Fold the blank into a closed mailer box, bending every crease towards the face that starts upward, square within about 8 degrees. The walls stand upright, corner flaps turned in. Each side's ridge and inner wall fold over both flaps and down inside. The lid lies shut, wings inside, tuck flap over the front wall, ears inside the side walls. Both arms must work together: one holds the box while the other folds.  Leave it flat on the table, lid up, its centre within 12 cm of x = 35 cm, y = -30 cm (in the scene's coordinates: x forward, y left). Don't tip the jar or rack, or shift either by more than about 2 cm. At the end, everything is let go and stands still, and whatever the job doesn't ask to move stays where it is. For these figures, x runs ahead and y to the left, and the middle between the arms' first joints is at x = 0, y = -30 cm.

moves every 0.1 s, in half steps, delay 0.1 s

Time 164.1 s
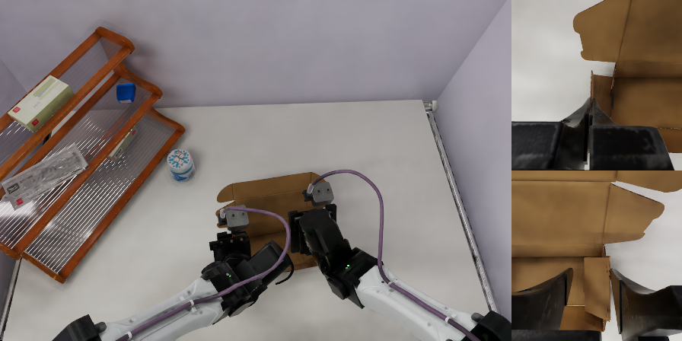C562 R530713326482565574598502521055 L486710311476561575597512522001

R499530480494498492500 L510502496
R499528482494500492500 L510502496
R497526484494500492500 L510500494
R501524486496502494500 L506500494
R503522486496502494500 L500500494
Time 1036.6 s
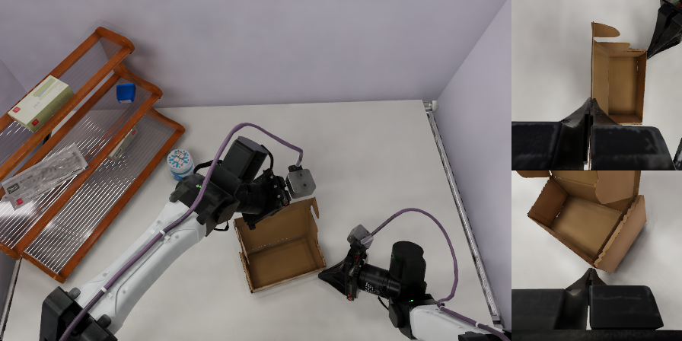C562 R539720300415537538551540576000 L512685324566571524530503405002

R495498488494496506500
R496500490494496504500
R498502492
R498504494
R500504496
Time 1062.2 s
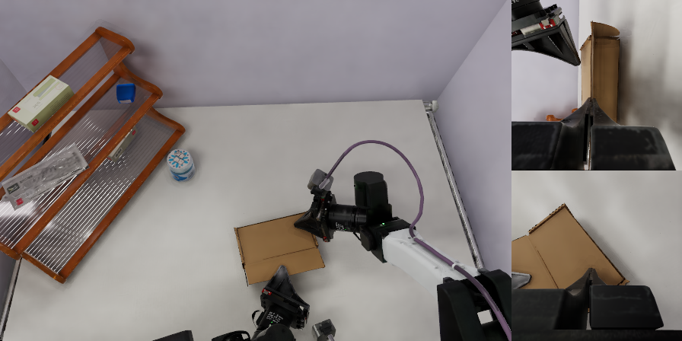C562 R525710327414544524537523590000 L519713301549522584506595471002

R498496504
R498498502
hold
hold
hold
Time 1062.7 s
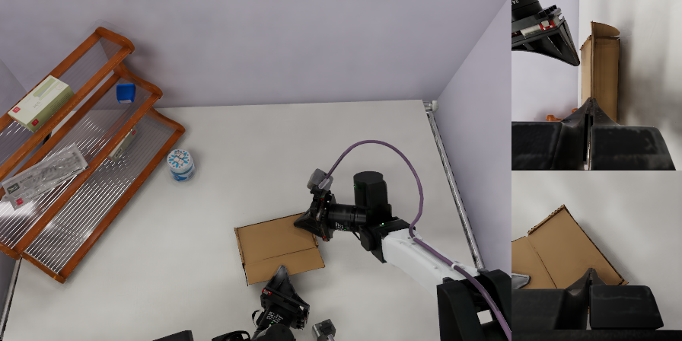C562 R524710327414544525537522590000 L519713301549522584507595471002

R500502500
hold
R500504500
R500506500
R500506500
R500508500
R500506498
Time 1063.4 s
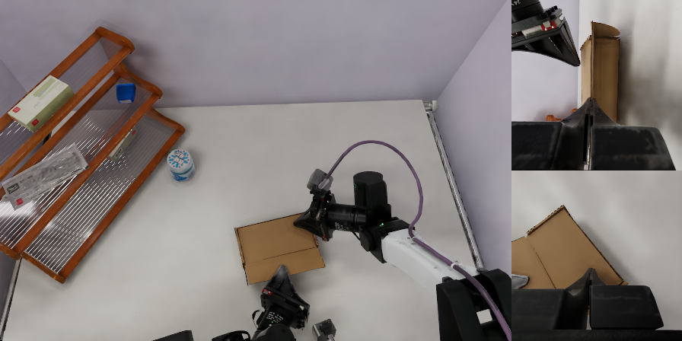C562 R524710327414544525537521590000 L519713301549522584507595471002

R500506498
R500506498
R500506500
R500508500
R500508500
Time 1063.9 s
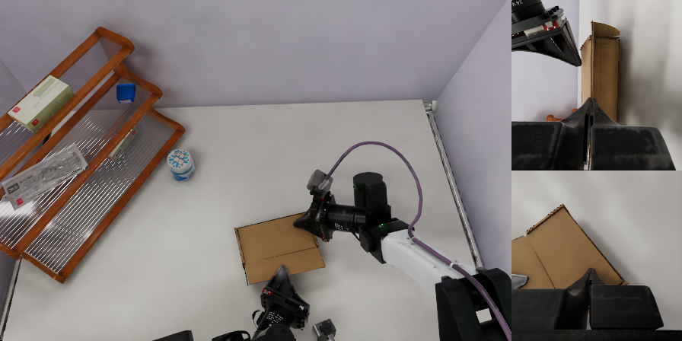C562 R524711327414544525537521590000 L519713301549522584507595471002

R500508500
R500506500
R500506500
R500506500
R500508500
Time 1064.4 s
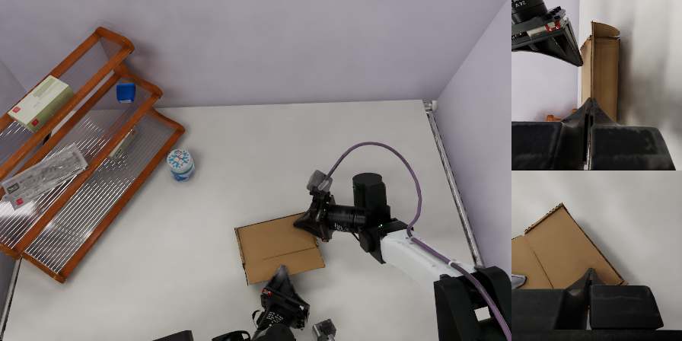C562 R524711327414544525537521590000 L519713301549522584507595471002

R500508500
R500508498
R500508498
R500510498
R500510498
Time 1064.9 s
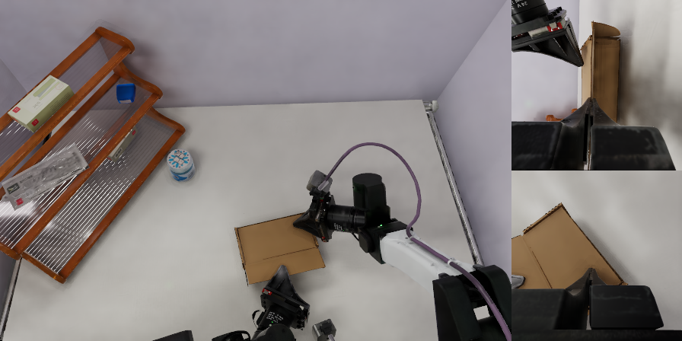C562 R524712327414543526537521590000 L519713301549522584507595471002

R502512496
R502512496
R502512496
R502512496
R502512496
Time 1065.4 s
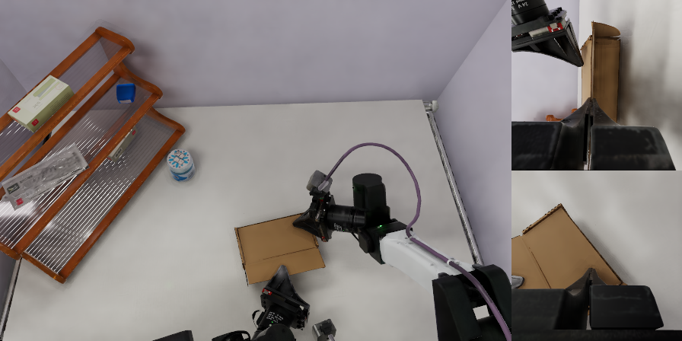C562 R524712328413543526537520591000 L519713301549522584507595471002

R502512494
R500500500500500500500
hold
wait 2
L500502500500500500514
L500502500500500500508
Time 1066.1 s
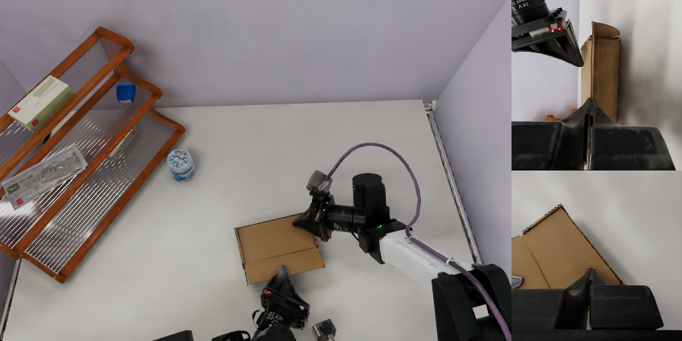C562 R524712328413543526537520591000 L519713301549522584507595471002

L500500500500500500506
hold
hold
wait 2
L500500500500500500507
L500500500500500500507
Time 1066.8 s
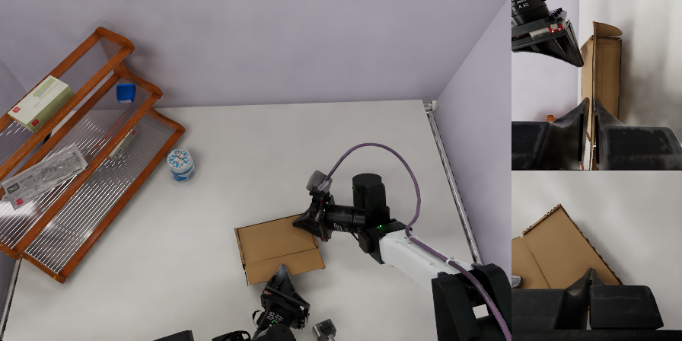C562 R524712328413543526537520591000 L520713301549522584507595471010

L500500502500500500505
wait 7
L495498488
L489494477
L481490469
L474486463
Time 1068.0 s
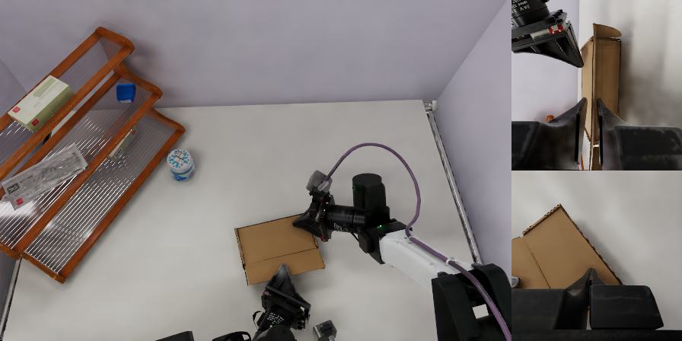C562 R524712328413543526537520591000 L520713301549522584507595471016

L466482464
L465476470
L467478474
L471488483
L471492485
